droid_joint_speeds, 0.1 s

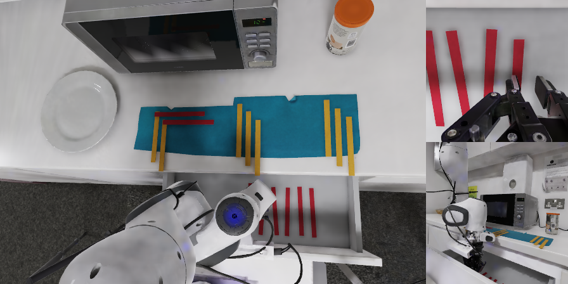R joints -4 7 -10 -169 40 175 -54, 270 -120 -166, -1 2 -100, -1 100 2, 26. Camera 293 -198 714, 20 21 -96, 5 -98 -20

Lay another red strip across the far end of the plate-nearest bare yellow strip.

[0.01, 0.00, -0.01, 0.00, -0.03, 0.00, 0.02, 0.70]
